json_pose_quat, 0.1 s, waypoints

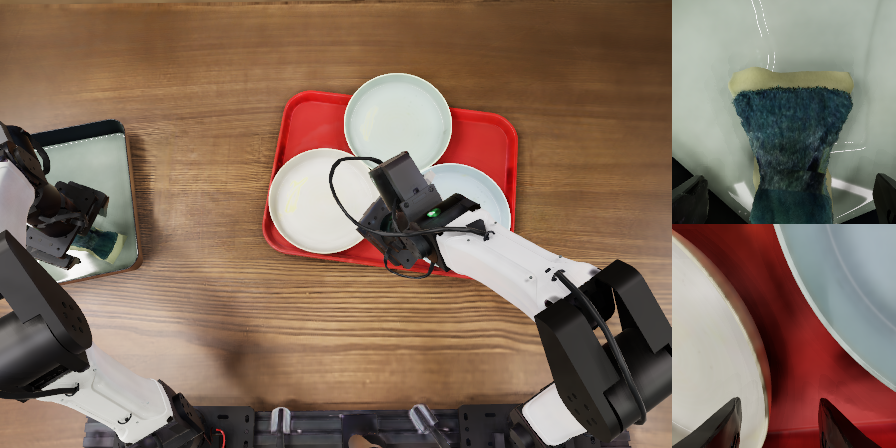R 295 -33 33, 23 31 -92, -58 -72 -38, 38. L 292 421 48, -1 0 -100, 93 -36 0, 79. Camera 35 32 896, 31 0 -95, -1 -100 0
{"right": {"position": [0.295, -0.033, 0.033], "rotation": [0.188, -0.925, 0.324, -0.056], "gripper": 0.038}, "left": {"position": [0.292, 0.421, 0.048], "rotation": [0.000, 0.825, 0.565, -0.003], "gripper": 0.079}}

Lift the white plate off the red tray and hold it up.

{"right": {"position": [0.303, -0.023, 0.021], "rotation": [0.196, -0.925, 0.321, -0.065], "gripper": 0.037}, "left": {"position": [0.294, 0.423, 0.020], "rotation": [-0.003, 0.828, 0.561, -0.018], "gripper": 0.080}}
